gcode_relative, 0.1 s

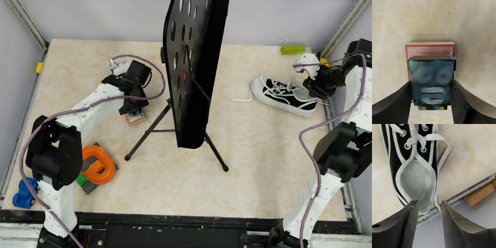R 499 -460 120, 40 30 -87, 87 -42 26, 30. L 447 167 54, 46 24 -85, 44 -90 -1, 47. Camera -7 -29 884, 42 0 -91, 3 -100 1

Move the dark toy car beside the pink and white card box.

T1 G91 G1 X-0.1 Y0.0 Z0.5 A0.0 B0.0 C0.0 S29.5
T2 G91 G1 X-0.1 Y-0.1 Z-0.9 A0.0 B0.0 C0.0 S2.7
